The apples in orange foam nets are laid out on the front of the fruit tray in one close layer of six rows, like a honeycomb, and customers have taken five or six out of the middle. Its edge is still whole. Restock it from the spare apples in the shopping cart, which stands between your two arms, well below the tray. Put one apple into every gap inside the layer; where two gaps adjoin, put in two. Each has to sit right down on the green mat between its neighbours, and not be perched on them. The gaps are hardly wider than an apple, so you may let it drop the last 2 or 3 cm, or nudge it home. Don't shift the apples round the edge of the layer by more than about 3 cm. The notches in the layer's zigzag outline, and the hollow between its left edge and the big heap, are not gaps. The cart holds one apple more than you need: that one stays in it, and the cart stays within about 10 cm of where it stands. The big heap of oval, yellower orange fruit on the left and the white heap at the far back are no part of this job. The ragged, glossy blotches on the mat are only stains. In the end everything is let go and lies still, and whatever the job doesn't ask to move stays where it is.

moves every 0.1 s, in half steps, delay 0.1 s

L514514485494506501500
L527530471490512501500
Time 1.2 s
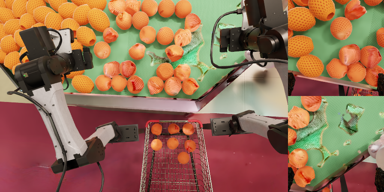C578 R556651323496589545600501506094 L422650312496588548600500509094

L554562439478528502500
L575580411471542505500
L592596389467554507500
L597608379465560509500
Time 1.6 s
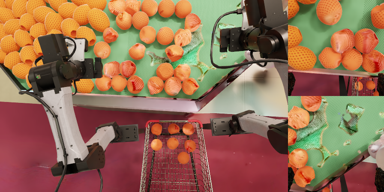C578 R556651323496589545600501506094 L433663302503593536600500491094

L595618377463564510500
L591622378465566513500
L586624384467568513500
L581626392471568513500
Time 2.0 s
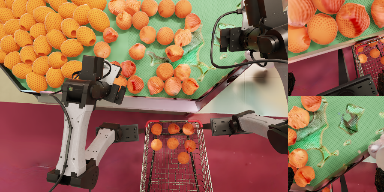C578 R556651323496589545600501506094 L450683282508599513588499453094

L580626404475566512500
L579628412477564510500
L581632418481562508500
L584636422481562506500
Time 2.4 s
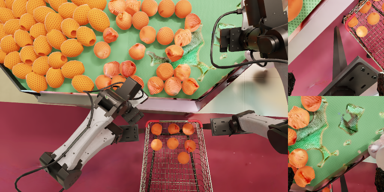C578 R556651323496589545600501506094 L462705265502600497559496420094

L586642424483562506500
L592644425484562502500
L598646425488562499500
L602646426490562495500
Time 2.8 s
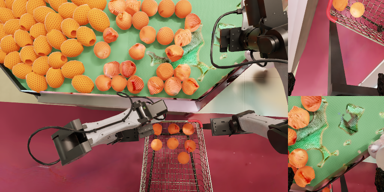C578 R556651323496589545600501506094 L472729252486598488524491403094

L604650426495562493500
L602654424495562493500
L608654428497562486500
L613656433498562482500
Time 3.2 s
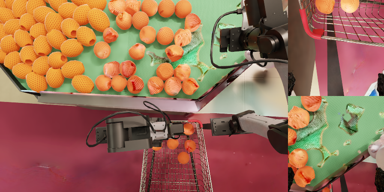C578 R556651323496589545600501506094 L483755240476597492490489401094

L598660442496560478500
L587666451494560477500
L576670463488556475500
L571674471484554474500
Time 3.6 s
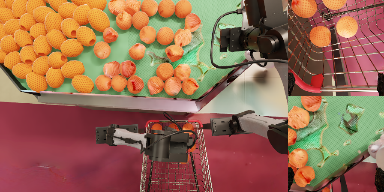C578 R556651323496589545600501506094 L496783231483598495460488409094

L564672478479550474500
L556668480472548475500
L538636480474538481500
L522606480475530487500
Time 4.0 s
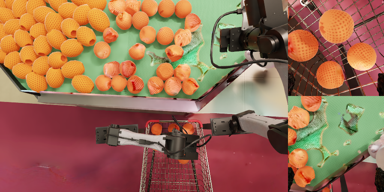C578 R556651323496589545600501506094 L506811229494599489440488421094

L506562482482520494500
L498536484486514499500
L487516487490508503500
L481510490491506505500
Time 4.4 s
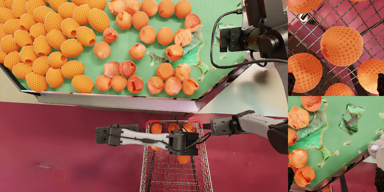C578 R556651323496589545600501506094 L510819228499599485434488426094

L477510492493504507500
L473510493493504507500
L473510493493504507500
L473510493493504507500
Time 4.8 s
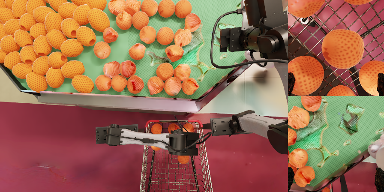C578 R556651323496589545600501506094 L510819227499599484433488427094

L475508493495502508500
L482504496495500506500
L492500499
L494498499
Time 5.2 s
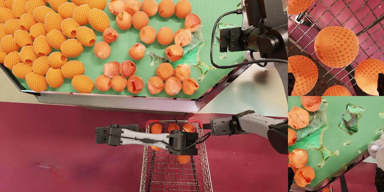C578 R556651323496589545600501506094 L507820227497598482433485428094

L494500501
L496500502
L494500501
L496500502
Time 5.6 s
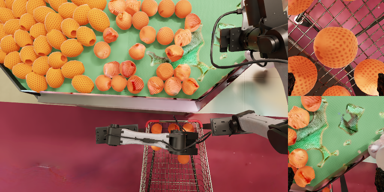C578 R556651323496589545600501506094 L507820227497598481433484428094

hold
hold
hold
hold
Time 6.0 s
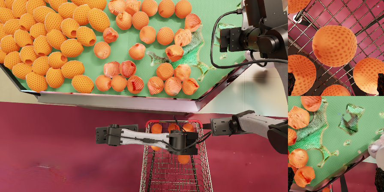C578 R556651323496589545600501506094 L507820227496598481433483428094

hold
L502522496500502500500
L505544490500504500500
L503562486
L493566485502506502500
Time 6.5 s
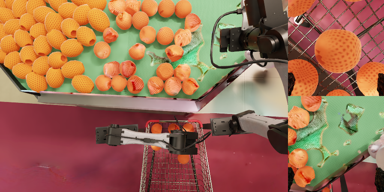C578 R556651323496589545600501506094 L509824227497598481433484428094

L489558485502506500500
L492550483500508500500
L494544481500508498500
L500544484500506496500
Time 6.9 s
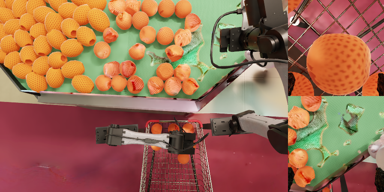C578 R556651323496589545600501506094 L507835225496598481431484429094

L500536484500506496500
L497528486500506498500
L499514488
L503506490
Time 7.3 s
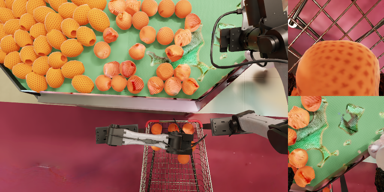C578 R556651323496589545600501506094 L507840224497598481430485430094

L503502492
L501502492
L497502492
L495502493
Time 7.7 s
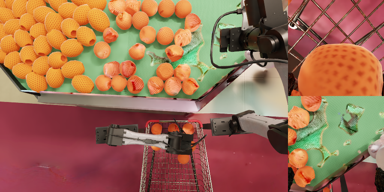C578 R556651323496589545600501506094 L508840224498598481430485430094

L495502493
L496500496
hold
hold
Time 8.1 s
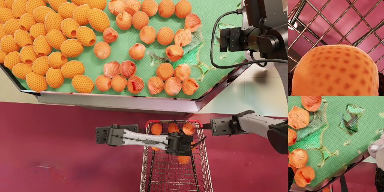C578 R556651323496589545600501506094 L507840223497598481429485431094

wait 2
R498502496 L502500502500500500494
R497506492500498498500 L502500502500500500494
R497510488498496498500 L502500502500500500488
R496512481 L502498502500500500488
